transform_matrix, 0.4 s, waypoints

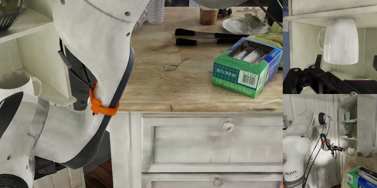R 680 251 9, 83 -51 -23, 52 85 0, 88. Camera 20 538 485, 54 -63 -55, -76 -65 0
matrix: -0.197 0.520 0.831 0.680 0.115 0.854 -0.507 0.251 -0.974 -0.004 -0.228 0.009; gripper: 0.088

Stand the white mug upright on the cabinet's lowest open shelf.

done
